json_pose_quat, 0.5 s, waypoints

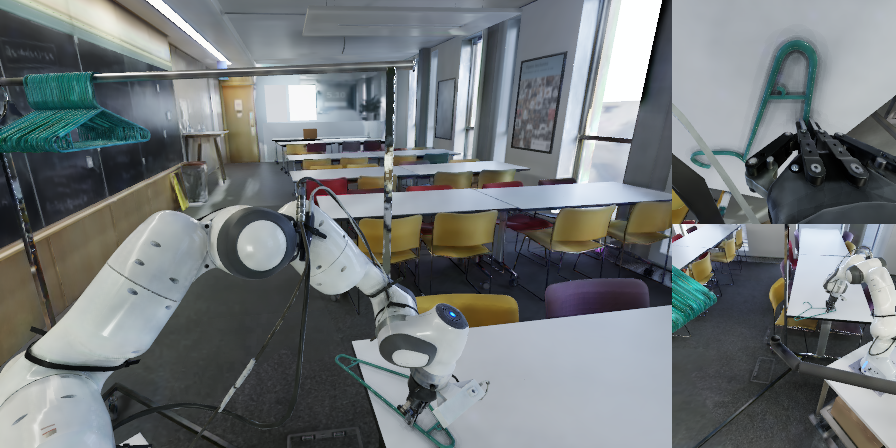R 612 -173 14, 5 25 -97, -99 17 0, 8. Camera -24 -522 734, 70 65 -29, 67 -74 -2
{"arm": {"position": [0.612, -0.173, 0.014], "rotation": [0.100, -0.638, 0.759, 0.083], "gripper": 0.008}}

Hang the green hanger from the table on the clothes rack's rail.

{"arm": {"position": [0.605, -0.166, 0.064], "rotation": [0.095, -0.637, 0.760, 0.085], "gripper": 0.000}}
